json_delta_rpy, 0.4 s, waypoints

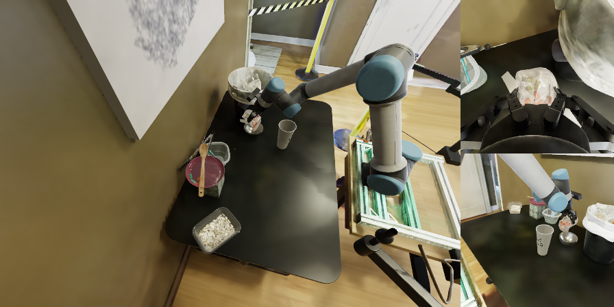R 687 -155 171, 37 -16 -92, -29 -96 4, 68. Camera 515 747 985, 20 -59 -79, -95 -32 -1

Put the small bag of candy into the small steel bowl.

{"arm": {"position": {"x": 1.3, "y": -30.9, "z": -90.3}, "rotation": {"roll": -0.1, "pitch": 0.0, "yaw": 0.0}, "grip": 0.33}}
